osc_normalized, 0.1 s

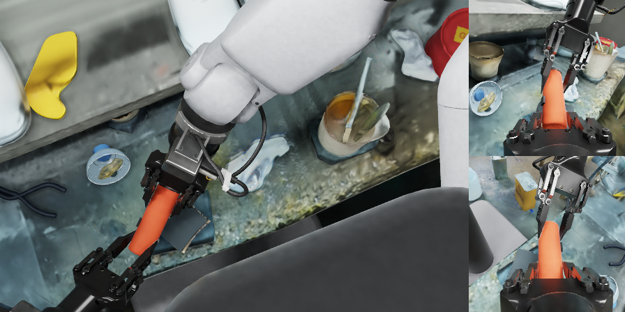R 250 70 115, -26 48 -84, 70 69 18, 37. L 215 108 110, 45 -73 -51, -72 -63 28, 37. Camera 118 -4 1024, 18 -7 -98, -36 -93 0

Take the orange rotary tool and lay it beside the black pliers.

[0.000, 0.000, 0.000, 0.000, 0.000, 0.000, 0.41, 0.000, 0.000, 0.000, 0.000, 0.000, 0.000, 0.47]
